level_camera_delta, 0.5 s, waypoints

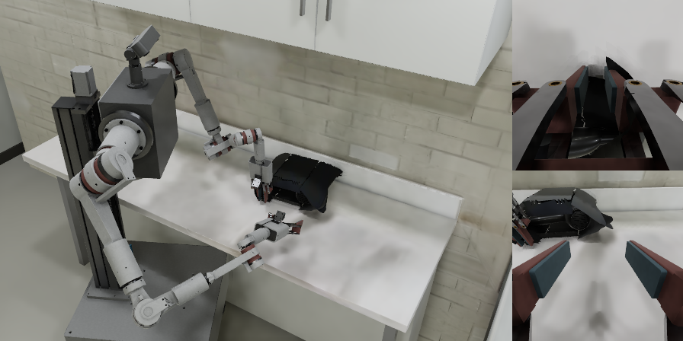R 126 1179 1418, 51 36 78, 84 1 -55, 63. L 26 1262 1652, 6 99 12, -89 0 45, 19. Camera 1290, 0 56 83, 100 0 0

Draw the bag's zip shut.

R500500500500500500501 L488500505500499500481
